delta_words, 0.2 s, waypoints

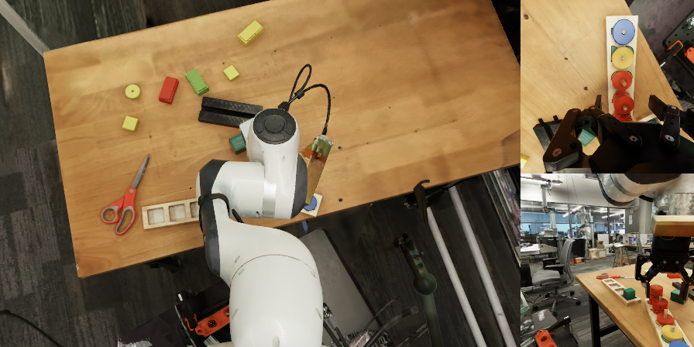R 21 1053 256, 1 100 -3, -36 -3 -93, 72. Camera 1118, 0 97 26, 100 0 0

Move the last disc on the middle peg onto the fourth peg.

R right 20 down 25 near 5 tipaway 2 ccw 2 close 1
